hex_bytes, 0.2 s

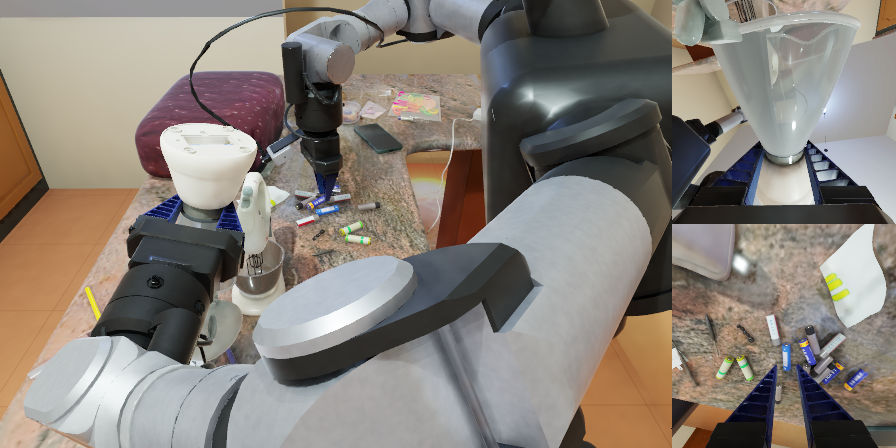R -27 536 849, -3 100 -1, -39 0 92, 29. L -162 330 505, 4 0 100, -98 -19 4, 54. Camera 588, 0 59 81, 100 0 0

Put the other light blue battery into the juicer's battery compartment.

7FF7FE81F800800800B6F7FD7FB8048077FE7F8E05
